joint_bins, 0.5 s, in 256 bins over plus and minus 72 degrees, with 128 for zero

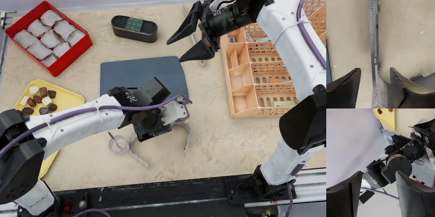R joints 12 104 105 -69 -52 48, 328 -82 296, 6 82 -57, -41 -50 -76, 50. L joints -54 104 68 -37 6 23, 207 15 48, 7 -29 -95, -98 -22 -1, 45. Camera -24 -19 803, 37 -2 -93, -8 -100 -1

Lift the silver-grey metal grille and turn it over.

128 128 128 128 128 128 147 128 128 128 128 127 129 3
